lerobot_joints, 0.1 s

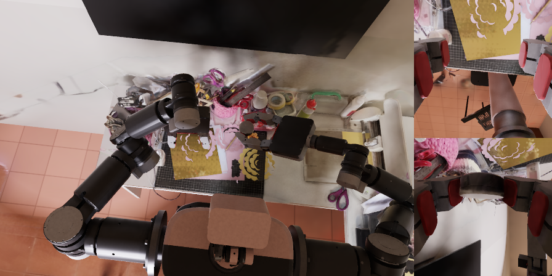R joints -55 54 -154 125 44 -47 6, 446 -47 205, 30 79 -54, -93 37 2, 49. L joints -164 -116 136 -68 -53 128 -81, 356 148 216, -5 0 -100, 5 -100 0, 106. Camera 6 58 1296, 33 2 -94, 11 -99 1
{"right_j1.pos": -54.6, "right_j2.pos": 53.9, "right_j3.pos": -153.7, "right_j4.pos": 125.3, "right_j5.pos": 43.9, "right_j6.pos": -46.5, "right_j7.pos": 5.6, "right_grip.pos": 46, "left_j1.pos": -163.9, "left_j2.pos": -115.7, "left_j3.pos": 136.3, "left_j4.pos": -68.2, "left_j5.pos": -53.5, "left_j6.pos": 127.6, "left_j7.pos": -81.0, "left_grip.pos": 100}

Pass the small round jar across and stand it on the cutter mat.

{"right_j1.pos": -53.9, "right_j2.pos": 52.6, "right_j3.pos": -154.2, "right_j4.pos": 126.0, "right_j5.pos": 44.1, "right_j6.pos": -46.3, "right_j7.pos": 6.5, "right_grip.pos": 46, "left_j1.pos": -163.9, "left_j2.pos": -115.7, "left_j3.pos": 136.3, "left_j4.pos": -68.2, "left_j5.pos": -53.5, "left_j6.pos": 127.6, "left_j7.pos": -81.0, "left_grip.pos": 100}
